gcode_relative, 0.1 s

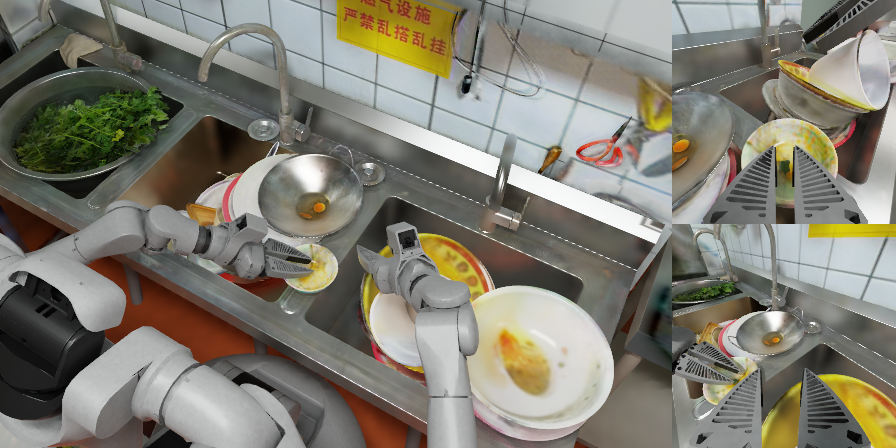R 510 -165 387, 53 62 -58, 76 -65 0, 56. L 463 -23 272, 52 -64 -56, -77 -64 0, 23. Camera -174 -462 1418, 53 30 -79, 50 -86 1

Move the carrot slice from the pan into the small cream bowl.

T1 G91 G1 X0.0 Y0.0 Z0.0 A0.0 B0.0 C0.0 S56.5
T2 G91 G1 X0.0 Y0.0 Z0.0 A0.0 B0.0 C0.0 S23.1
